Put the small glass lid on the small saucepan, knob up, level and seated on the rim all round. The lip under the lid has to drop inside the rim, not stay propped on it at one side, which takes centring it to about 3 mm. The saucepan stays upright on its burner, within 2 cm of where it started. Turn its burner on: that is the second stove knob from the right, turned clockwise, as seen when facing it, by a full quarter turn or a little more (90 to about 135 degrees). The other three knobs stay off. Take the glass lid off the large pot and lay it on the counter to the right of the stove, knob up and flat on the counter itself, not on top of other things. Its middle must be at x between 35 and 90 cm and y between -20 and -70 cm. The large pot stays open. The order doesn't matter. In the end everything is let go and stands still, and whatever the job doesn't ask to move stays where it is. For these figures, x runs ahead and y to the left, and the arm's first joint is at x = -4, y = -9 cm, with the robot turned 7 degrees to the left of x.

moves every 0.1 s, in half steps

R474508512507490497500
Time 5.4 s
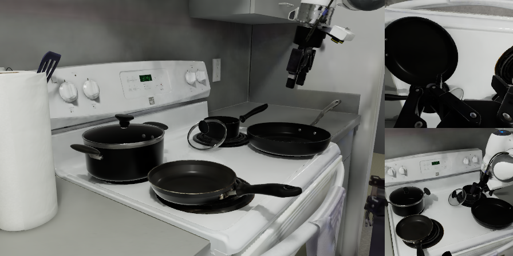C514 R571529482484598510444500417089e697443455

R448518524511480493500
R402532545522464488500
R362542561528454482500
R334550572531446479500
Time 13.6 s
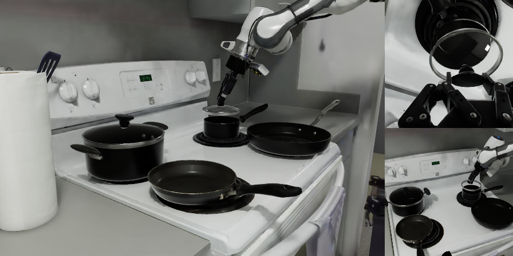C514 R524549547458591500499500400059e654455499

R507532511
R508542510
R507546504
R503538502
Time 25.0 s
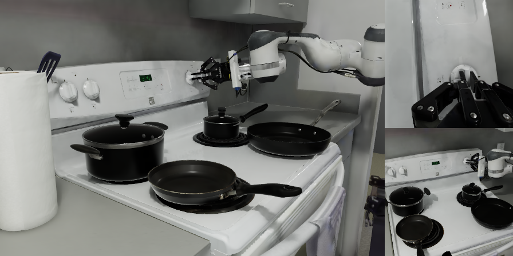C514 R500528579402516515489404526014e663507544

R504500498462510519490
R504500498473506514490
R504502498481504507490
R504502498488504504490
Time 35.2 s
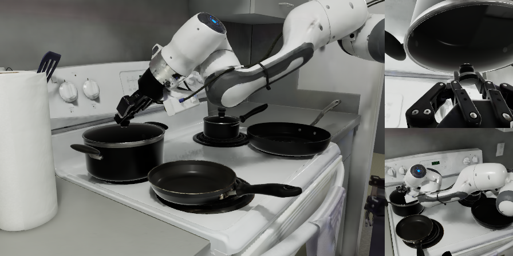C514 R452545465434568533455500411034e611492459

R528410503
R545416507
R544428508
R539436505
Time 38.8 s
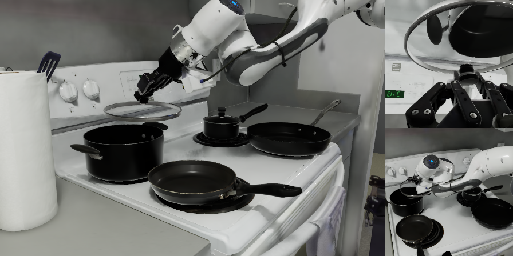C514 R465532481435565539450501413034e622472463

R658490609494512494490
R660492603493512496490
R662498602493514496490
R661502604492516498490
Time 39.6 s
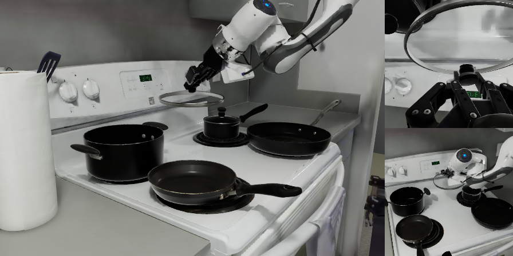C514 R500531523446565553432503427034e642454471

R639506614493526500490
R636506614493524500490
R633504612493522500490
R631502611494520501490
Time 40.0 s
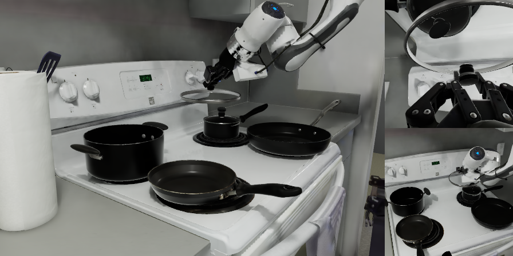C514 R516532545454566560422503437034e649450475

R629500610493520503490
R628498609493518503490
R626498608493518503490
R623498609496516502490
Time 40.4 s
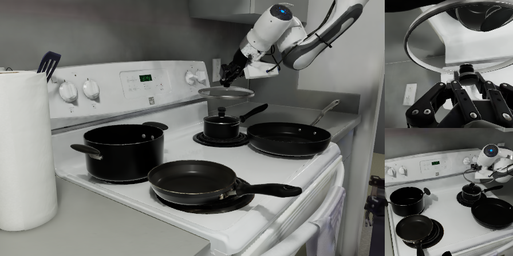C514 R533532567462566565415502448034e654449480

R621498609496516502490
R616498609496514502490
R612500609494514501490
R608500611494512501490
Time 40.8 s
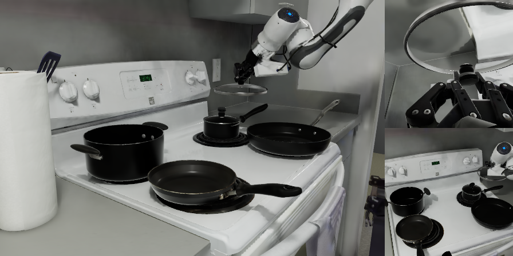C514 R551532588469566569410501457034e657448484

R601504614494512501490
R595510617494512501490
R588516624497510501490
R579516631497510501490
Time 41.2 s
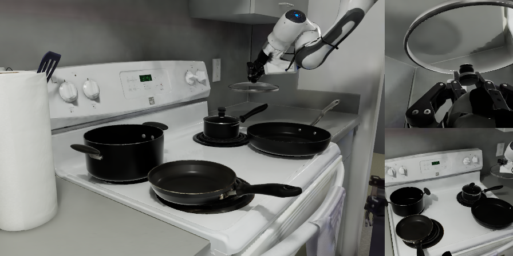C514 R568533608475567570406501466034e658449489

R572514638499510502490
R569514643499510502490
R565516646501510503490
R562520646501510503490
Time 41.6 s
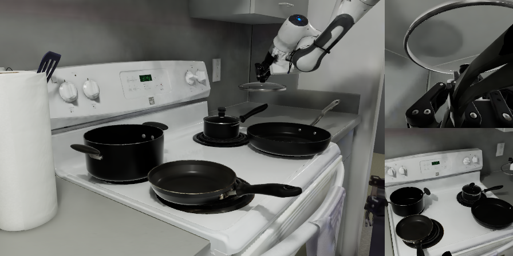C514 R580535627480567571404501472034e655453496

R557542636501508503490
R549562626501508503490
R534588598500506504490
R518606574
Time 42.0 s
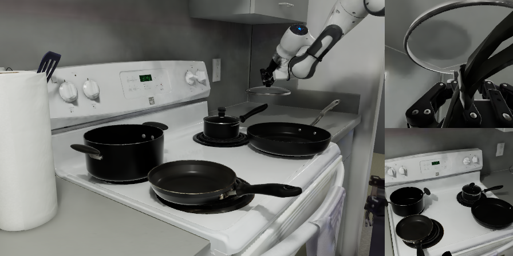C514 R592544648486568572402502479034e651462509

R502620546
R490624527
R487610513
R489594510501502506490
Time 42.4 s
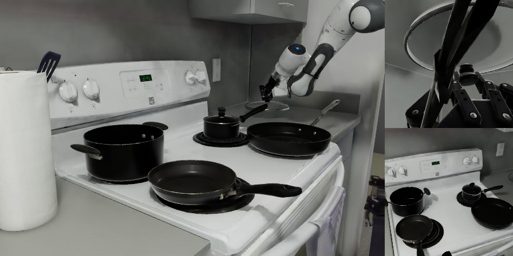C514 R593561652485568571403502478034e645471516

R493560507503502507490
R496534507503504507490
R497514505503504507490
R500504504503504507490
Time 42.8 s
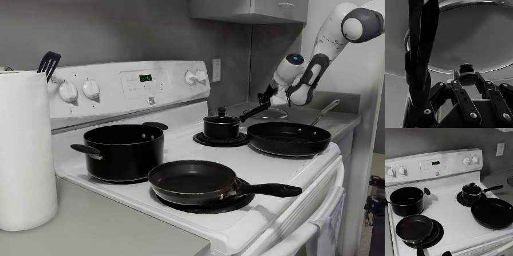C514 R591570652485568572403502478034e641477518

R504504500501504506490
R507504500500502504490
R508504498
R508504498
R508504498
R508504498
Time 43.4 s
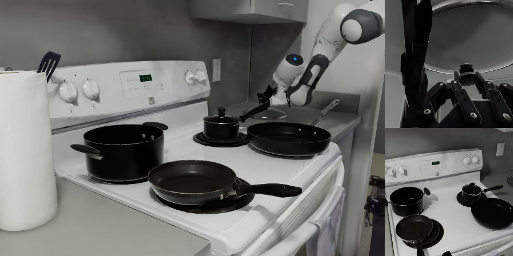C514 R591571653485567573403502478034e640478518

R508504498
R508502498
R507502497
R505502496
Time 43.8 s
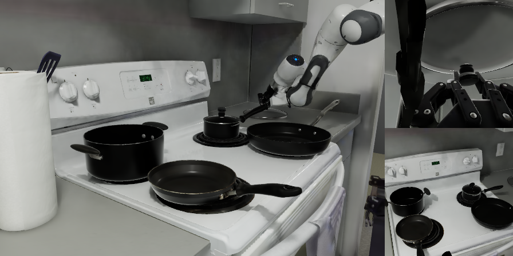C514 R592571653485567573402501479034e640478518

R501500494
R500500493
R500500493
R500500493
R500500493
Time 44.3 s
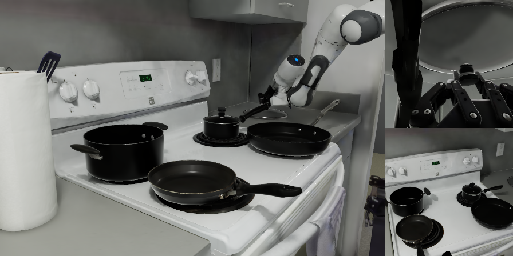C514 R592571653484567573402500479034e640478518

R501500494
R501500494
R501500494
R502500497
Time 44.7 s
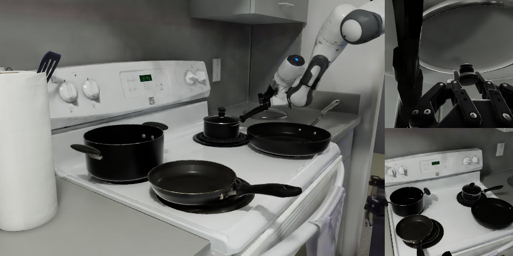C514 R592571653484567573402500478034e640478518

hold
hold
R503498499500502500537
R502498501500502500537
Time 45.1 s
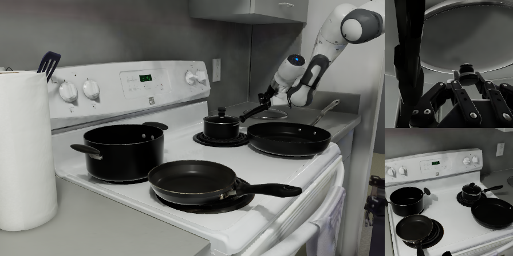C514 R591570652484567573402500478039e640477518

R502498501500502500537
R503508499498502499528
R509504485497502498518
R513490471497502498508
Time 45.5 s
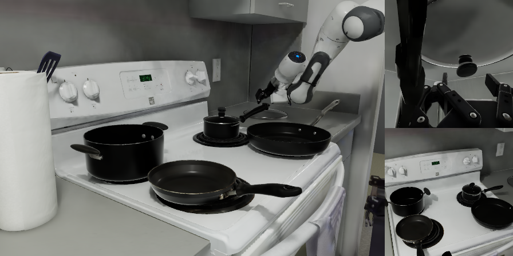C514 R591567653483566573402499478071e641475516

R515452453
R515418437
R515416434
R517432438495502497500
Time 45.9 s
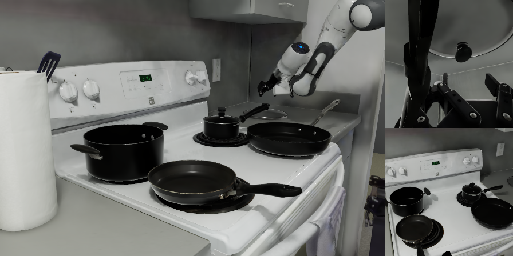C514 R592557648483565574402499478071e643469511

R515466453495502497500
R513492468496500495500
R510508483496500495500
R508514491
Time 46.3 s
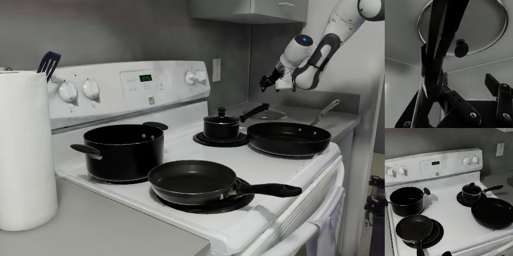C514 R594551643483566573402498479071e647463506

R503512495
R502510497
R499506497
R498504499
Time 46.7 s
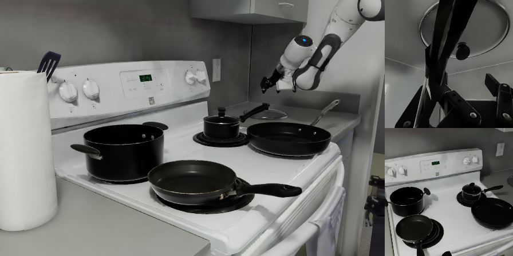C514 R594553643484567572402500478071e647463506

hold
hold
hold
hold
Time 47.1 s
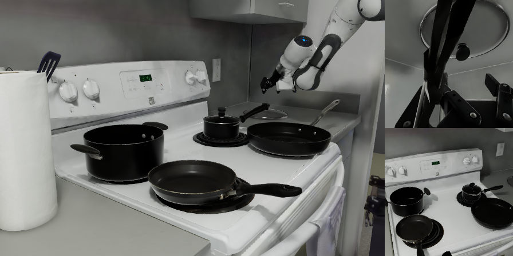C514 R594553642484567572402500479071e647463506

hold
hold
hold
hold
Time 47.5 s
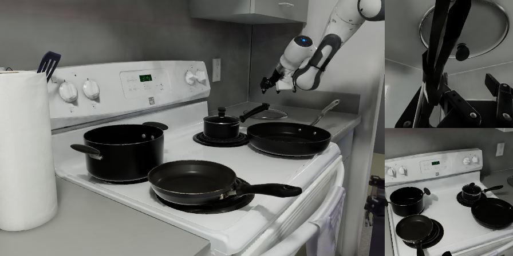C514 R594553642484568572402500479071e647463506

hold
hold
hold
hold
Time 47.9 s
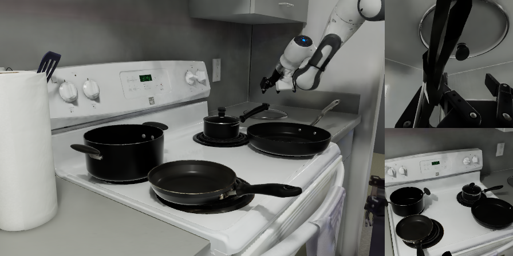C514 R594553642484567572402500479071e647463506

hold
hold
hold
hold
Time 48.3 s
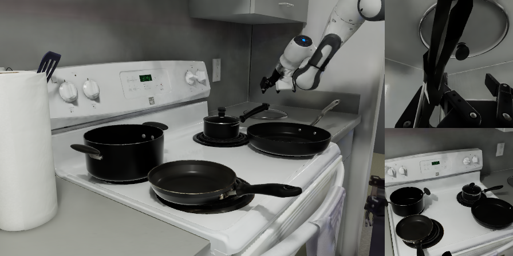C514 R594553643484567572402500479071e647463506

done
